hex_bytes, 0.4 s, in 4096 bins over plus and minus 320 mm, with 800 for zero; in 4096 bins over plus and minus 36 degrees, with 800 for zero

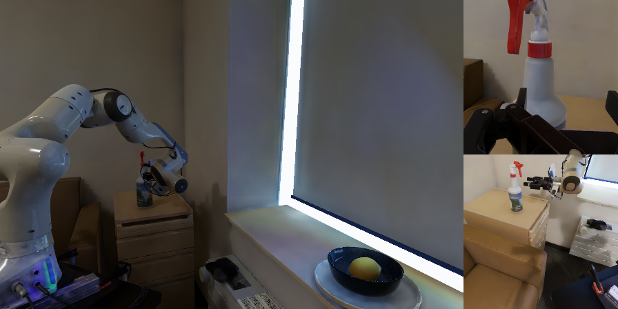R -424 313 1499, -57 -1 82, 82 2 57, 84. Camera 516, 0 14 99, 100 0 0

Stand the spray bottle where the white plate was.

8098017AD800806804113
